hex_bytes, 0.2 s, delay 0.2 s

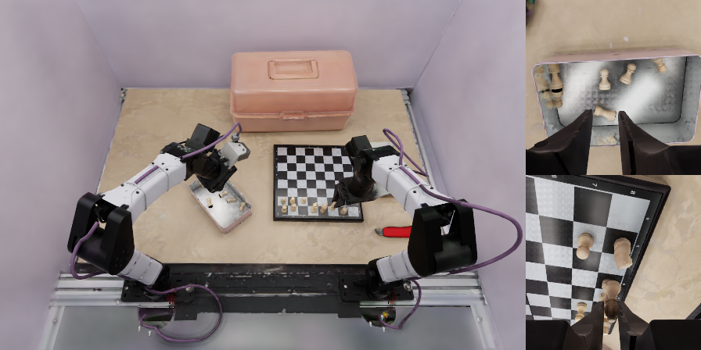R 226 876 395, -2 100 2, 18 3 -98, 12. L -133 853 448, 36 89 29, 61 2 -80, 25. Camera 956, 0 87 49, 100 0 0

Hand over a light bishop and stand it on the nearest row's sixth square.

8008008078057FC800FFF8067FB7FB80180B7FFB80
